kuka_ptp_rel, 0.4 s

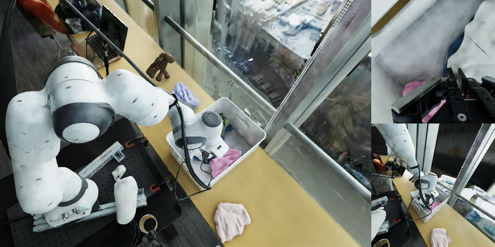R joints -2 28 -10 -123 9 152 13, 555 -121 73, 1 0 -100, 52 85 1, 9. Camera 282 -406 1033, 26 44 -86, 86 -51 0

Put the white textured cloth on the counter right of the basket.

PTP_REL {A1 -0.48, A2 0.22, A3 0.28, A4 0.25, A5 0.09, A6 -0.42, A7 -0.26}
GRIP(0.3)
